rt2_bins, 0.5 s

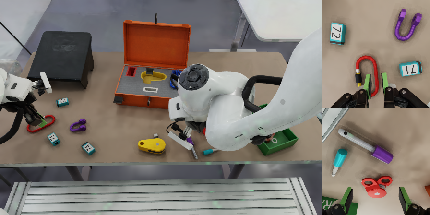R 370 -159 33, 28 -25 -93, 66 75 0, 81. L 400 405 43, 15 -22 -96, -82 -58 1, 19. Camera -135 12 713, 66 -3 -75, -2 -100 2

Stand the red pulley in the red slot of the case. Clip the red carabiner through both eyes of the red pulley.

0 133 124 113 128 128 128 1 130 125 113 129 128 126 194
